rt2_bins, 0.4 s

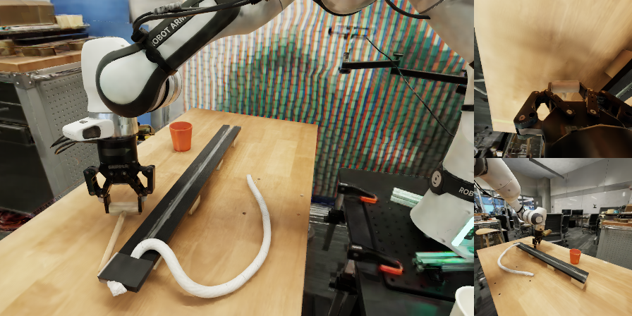R 697 154 31, -8 19 -98, -95 -32 1, 64. Camera 357 557 429, 19 -86 -48, -97 -24 4

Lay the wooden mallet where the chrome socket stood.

0 128 128 128 127 128 129 5
